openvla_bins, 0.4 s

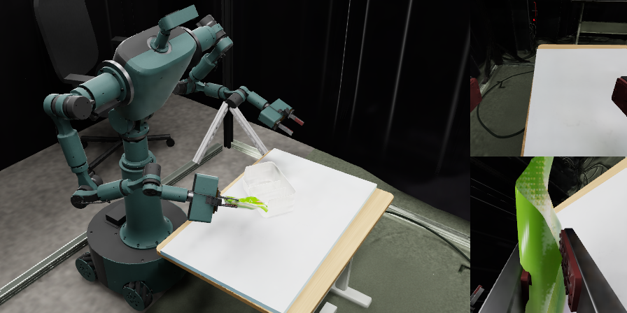R -4 154 1735, 95 17 25, -18 98 1, 12. L 255 -124 2208, 78 57 -26, -57 46 -68, 86. Camera 1315, 0 -83 -56

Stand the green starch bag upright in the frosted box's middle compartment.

117 51 166 58 122 93 0 128 128 128 128 128 128 255
